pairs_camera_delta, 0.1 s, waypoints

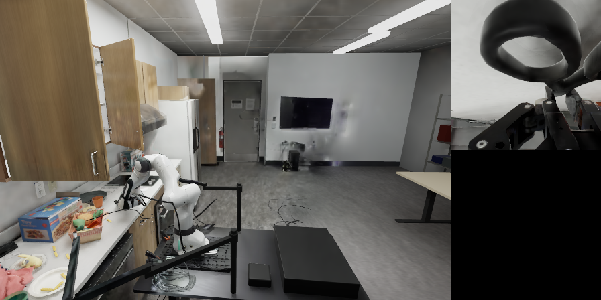R -878 442 1855, -62 53 58, -57 20 -80, 19. Camera 887, 0 -97 -23

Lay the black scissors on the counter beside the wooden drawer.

position x=+4 y=+2 z=+0 rotation rx=-0.4 ry=+0.6 rz=+0.8 grip=-19
